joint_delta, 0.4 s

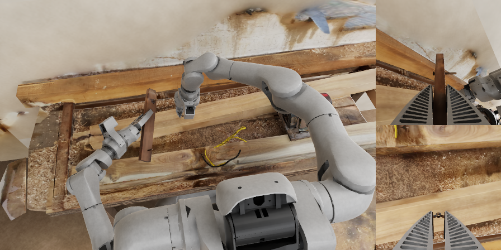R joints 13 -7 -107 -55 -16 31 57, 573 49 129, 14 9 -99, 8 99 10, 22. L joints 84 15 -25 -111 -50 58 -30, 542 205 221, 75 -60 -26, -26 -64 72, 27. Camera -115 138 1203, 51 -8 -86, -16 -99 0

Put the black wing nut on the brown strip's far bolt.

R598354492290221649218478 L500500500500500500500473
